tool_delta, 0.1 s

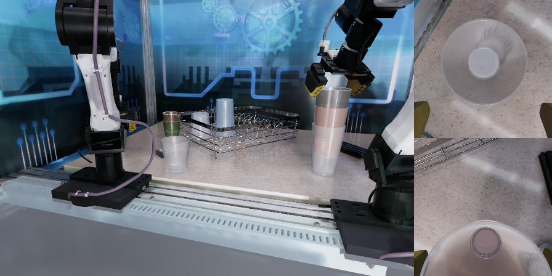R 331 71 702, -8 85 52, 99 0 15, 92. L -301 201 822, -11 92 38, 96 0 27, 92. Camera 294, 0 27 96, 100 0 0

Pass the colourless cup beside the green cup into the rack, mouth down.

R500500500500500500501 L517499527500505501501
